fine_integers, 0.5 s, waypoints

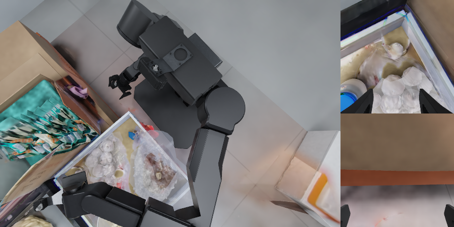R 360 -268 -191, 83 -9 -56, -1 -99 16, 99. L 648 74 171, 35 -33 -88, -47 -87 14, 50. Base. Camera 288 168 801, -10 -11 -99, -76 65 0
36022,-26768,-19070,26500,993,14014,9929,64768,7365,17110,27466,-6406,6205,5010,0,0,0

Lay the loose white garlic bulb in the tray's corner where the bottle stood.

done
